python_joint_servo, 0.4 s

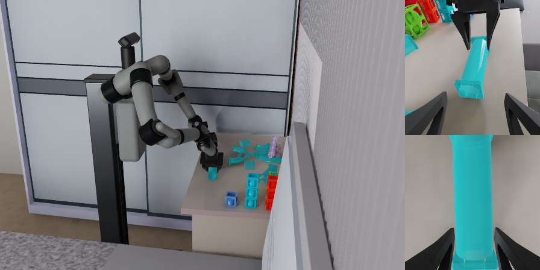R joints -30 41 -64 -115 -1 44 -41, 354 -1 38, 1 43 -90, 100 0 1, 41. L joints -20 70 -63 -90 24 -48 -30, 322 154 77, 24 -92 -31, -97 -19 -18, 59. Camera 480 -1755 855, -9 93 -34, 100 10 0
right.servo_j([-0.528, 0.717, -1.115, -2.004, -0.023, 0.773, -0.714])
right.gripper.move(0.041)
left.servo_j([-0.342, 1.217, -1.095, -1.579, 0.416, -0.840, -0.526])
left.gripper.move(0.059)

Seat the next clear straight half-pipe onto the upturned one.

right.servo_j([-0.535, 0.710, -1.118, -1.999, -0.021, 0.786, -0.725])
right.gripper.move(0.054)
left.gripper.move(0.060)
